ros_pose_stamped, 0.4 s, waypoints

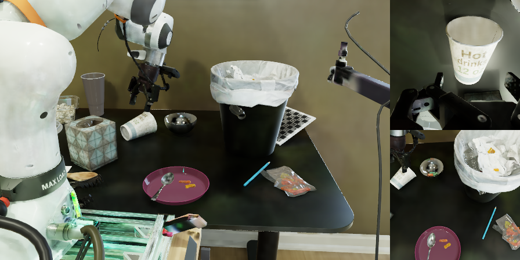R 675 -9 109, -26 25 -93, -64 -77 -3, 88. Camera -532 -370 562, 91 11 -40, 13 -99 0
pose: {position: {x: 0.6750, y: -0.0086, z: 0.1091}, orientation: {x: -0.924, y: 0.334, z: 0.168, w: 0.077}}
gripper: {position: 0.0880}

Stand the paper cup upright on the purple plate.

pose: {position: {x: 0.6749, y: -0.0118, z: 0.0942}, orientation: {x: -0.926, y: 0.334, z: 0.165, w: 0.057}}
gripper: {position: 0.0875}
